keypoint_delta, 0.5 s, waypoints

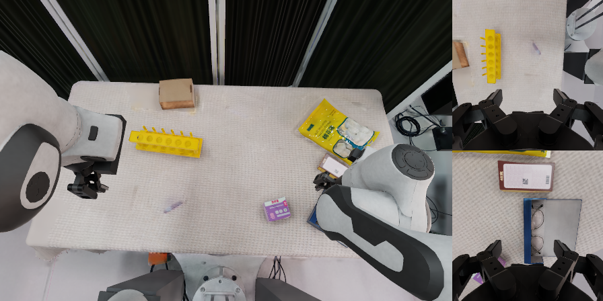R 318 736 139, 0 100 1, 84 1 -55, 85. L -233 523 160, 1 100 3, -6 4 -100, 85. Camera 834, 2 94 35, 100 -2 0

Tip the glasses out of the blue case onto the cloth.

R498532499541500472459499526
